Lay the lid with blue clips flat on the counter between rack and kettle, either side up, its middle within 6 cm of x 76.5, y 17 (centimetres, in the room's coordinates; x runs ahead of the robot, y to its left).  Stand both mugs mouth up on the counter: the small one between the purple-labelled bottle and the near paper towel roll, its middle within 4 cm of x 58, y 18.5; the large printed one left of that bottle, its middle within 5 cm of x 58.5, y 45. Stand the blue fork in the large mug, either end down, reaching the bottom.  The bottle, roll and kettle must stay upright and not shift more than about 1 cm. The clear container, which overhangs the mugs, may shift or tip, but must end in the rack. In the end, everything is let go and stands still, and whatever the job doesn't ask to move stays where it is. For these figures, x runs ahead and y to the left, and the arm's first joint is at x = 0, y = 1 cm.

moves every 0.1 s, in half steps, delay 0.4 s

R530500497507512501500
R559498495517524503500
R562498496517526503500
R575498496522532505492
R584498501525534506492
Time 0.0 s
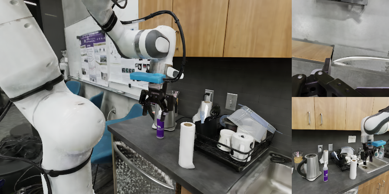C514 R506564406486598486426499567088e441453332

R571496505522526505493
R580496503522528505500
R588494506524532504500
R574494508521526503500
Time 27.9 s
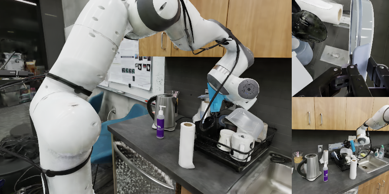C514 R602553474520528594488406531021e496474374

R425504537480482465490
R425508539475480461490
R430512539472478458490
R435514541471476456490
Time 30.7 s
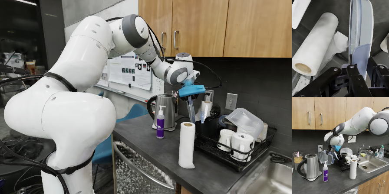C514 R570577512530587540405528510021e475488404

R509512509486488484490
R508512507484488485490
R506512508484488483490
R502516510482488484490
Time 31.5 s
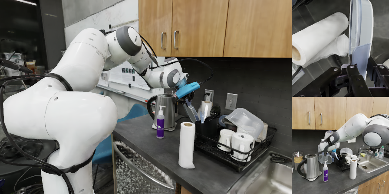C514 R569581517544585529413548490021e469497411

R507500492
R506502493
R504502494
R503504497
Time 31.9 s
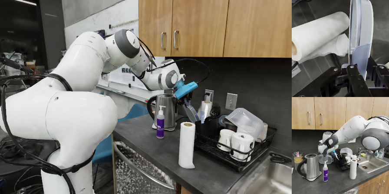C514 R569583519547584527416552486021e468499413

hold
hold
hold
hold
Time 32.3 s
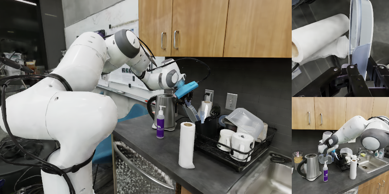C514 R569583518547585526415551485021e468499413

hold
hold
R496500502
hold
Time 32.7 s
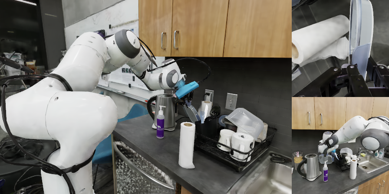C514 R570583517547585525416551484021e469499413

hold
hold
hold
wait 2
R497520499
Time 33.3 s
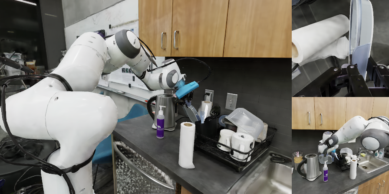C514 R570583518547585526416551484021e469499413

R497542499
R492556493499494503490
R491560489498490505490
R484550483495482509490
R476536476493476514490
R464534466489474518490
R452540454485472525490
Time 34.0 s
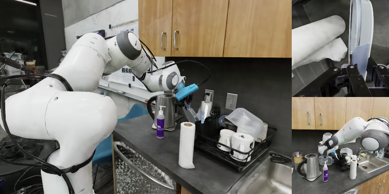C514 R568588517544586525415549482021e470500413

R440550442479474525490
R432558434475474527490
R430568429473478523490
R430572424474480521490
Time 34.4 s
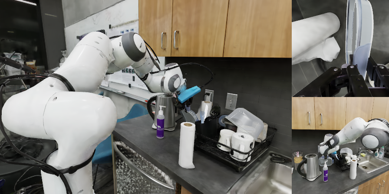C514 R568591516538588527416545470021e474500411

R436574424476482515490
R445572424479484512490
R455570426484488508490
R458566427487488506481
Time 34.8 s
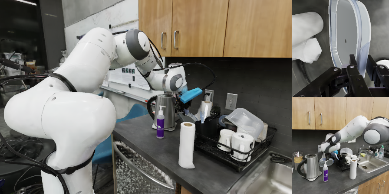C514 R563596511526594523417534456021e477497409

R464560431492490502482
R473554436497490497484
R479548439500492496486
R482544442502492495486
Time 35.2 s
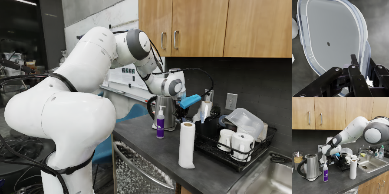C514 R557606503519597516419525447017e477496409

R482544442500494496486
R479538446
R479538446497498499490
R479540444
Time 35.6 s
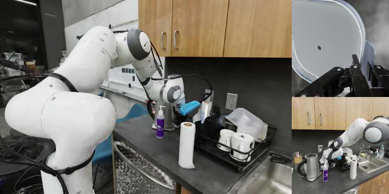C514 R555614498520597516422525442013e477496408

R480544443497500499490
R480546441
R481550439
R480552437495502503490
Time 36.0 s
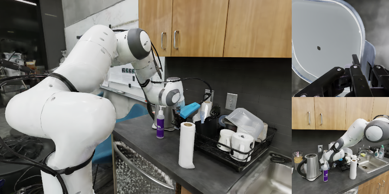C514 R555616497522596519425529440013e477495408

R482554436495502503490
R480552437493504503490
R481550439491504504490
R481548439492504506490
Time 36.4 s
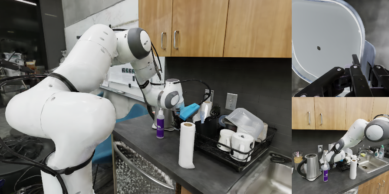C514 R555617496524595521427532440013e477495407

R481546439492504506490
R481546439492506506490
R481546440490506507490
R481546440490506507490
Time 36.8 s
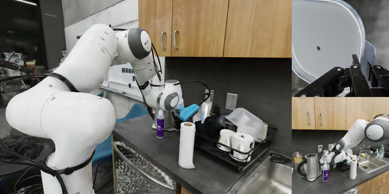C514 R555618496525594522427534440013e477494407

R481546440490506507490
R481546440490506507490
R481546440490506507490
R481546440490506507490
R481546440490506507490
R481546440490506507490
R500500500500500500490
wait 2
R499504494
R498506492
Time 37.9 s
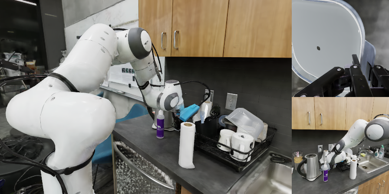C514 R555617496525594523428534440013e478494407

R498506492
R497506493
R497506493
R497504495
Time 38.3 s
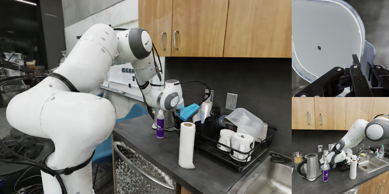C514 R555617496525594524428534440013e478494407

R497504495
R497506484502500499490
R496508473505500497490
R494512463509498496490
R494514454511498495490
R493508457507498497490
R496506458507500497490
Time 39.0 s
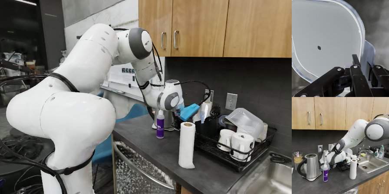C514 R555617496525594524428534440013e478494407

R499506459509500496490
R501508460509500496490
R503510459509500496490
R504514461507500497490
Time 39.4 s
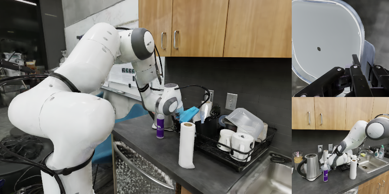C514 R554620494527592529430539440013e480494406

R506516460507502497490
R507516462507502497490
R507510468506502495490
R510502478505500496490
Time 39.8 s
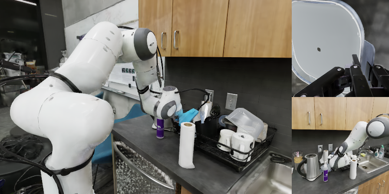C514 R554621493529590533432543441013e482493404

R510498484
R511496486
R509496487
R509496487
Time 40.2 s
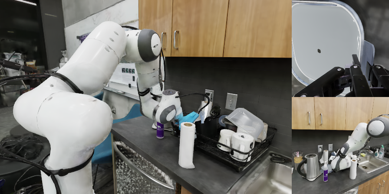C514 R553624490529589536432546442013e485493403

R509496487
R510496489
R510496489
R511494491
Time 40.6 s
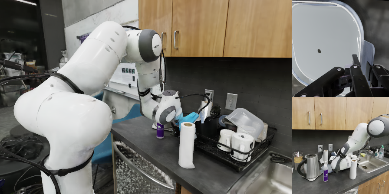C514 R553624489529588537433546442013e486493403

R511494491
R510494493
R510494493
R508494494
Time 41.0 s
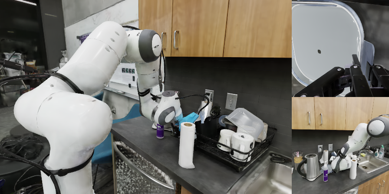C514 R553624489530588537433547442013e486493403

R509494496
R507494497
R507494497
R507494497
R507494497
R507494497
R505494497
R505494497
R504496498
R504496500
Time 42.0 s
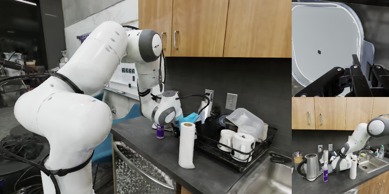C514 R554624488530588537433547443013e486493402

R504496500
R503496501
R503496501
R503496501
R503496501
R503496501
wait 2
R505500497497504499490
R506502493497506497490
R508504490497510497490
R507506490495510498490
R501508493496508500518
R498510496496506500518
R495512498498504501518
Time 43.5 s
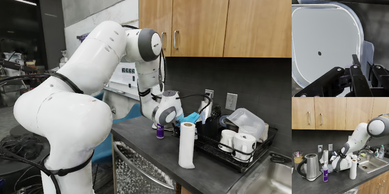C514 R555624487532588536432547444013e485493403

R483516506499500503510
R465518516
R457520522501498506500
R460518523501498506500
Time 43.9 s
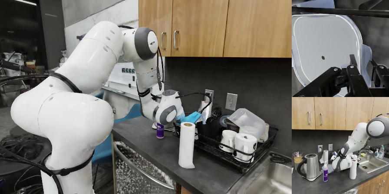C514 R559622485535587533431549446026e483493404

R471516518
R487512510
R501510502
R508506498
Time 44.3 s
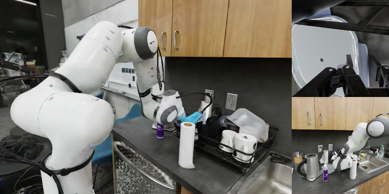C514 R558623484536587533431548446031e482493404

R509504500
R510502502
R506500504
R505500506
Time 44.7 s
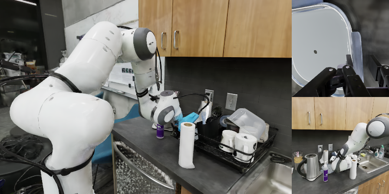C514 R555624486534588533431547446031e481493405

R503500505
R503500505
hold
hold
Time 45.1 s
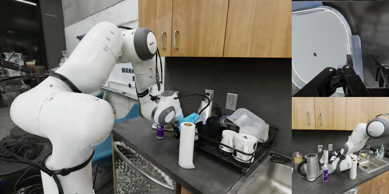C514 R556624485534588533430547446031e482493405

hold
hold
hold
R499454503
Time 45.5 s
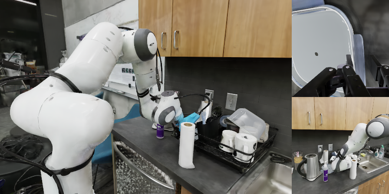C514 R556624486534588533430547446031e482494405

R501410506
R501392506503510505500
R498386501506520513500
R495408494509532520500
R493432485513542523500
R493450481514546525500
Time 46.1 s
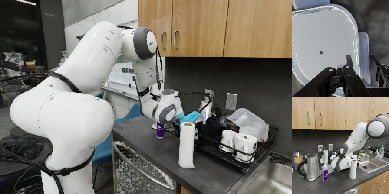C514 R557620487534588534430548446031e481492404

R494460483514548525500
R495462485514548526500
R496460486516550526500
R498456490516550526500
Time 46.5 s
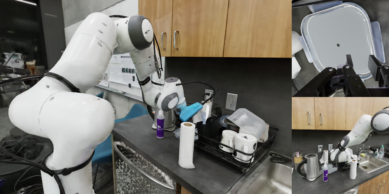C514 R559607489531589534418543463031e478485400

R498454490516550526500
R498454490517550527500
R498454490517550527500
R498456490517548527500
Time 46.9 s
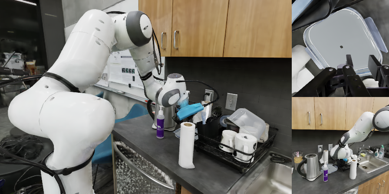C514 R560603488528590534407534487031e478482398

R498456490517548527500
R498456490517548527500
R498456490515550528500
R499456489515550528500
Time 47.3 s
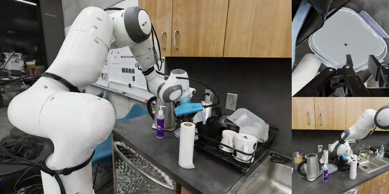C514 R561598488524590535403521512031e477480397

R500456491516550526500
R498458492516550526500
R498458490517550527500
R498458490517550527500
